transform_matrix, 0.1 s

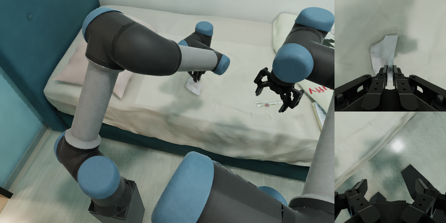R 323 -250 312, -2 -1 -100, -68 -74 2, 85. L 639 1 73, 0 0 -100, 64 -77 0, 9. Camera -194 1 864, 59 11 -80, 19 -98 0
right matrix: 0.736 -0.677 -0.020 0.323 -0.677 -0.736 -0.011 -0.250 -0.007 0.022 -1.000 0.312; gripper: 0.085
left matrix: 0.768 0.640 -0.001 0.639 0.640 -0.768 0.000 0.001 -0.001 -0.001 -1.000 0.073; gripper: 0.009

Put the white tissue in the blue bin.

left matrix: 0.809 0.587 0.001 0.599 0.587 -0.809 -0.001 0.047 0.000 0.002 -1.000 0.135; gripper: 0.000
